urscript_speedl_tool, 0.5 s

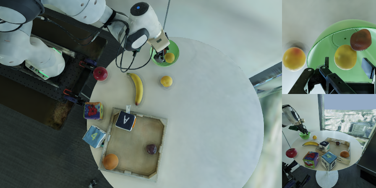R 128 905 402, 39 92 -11, 28 0 96, 67. Camera 977, 0 98 21, 100 0 0

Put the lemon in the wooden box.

speedl(in_tool([0.001, 0.001, 0.032, 0.00, 0.00, 0.00]), a=5)
rq_move(61)
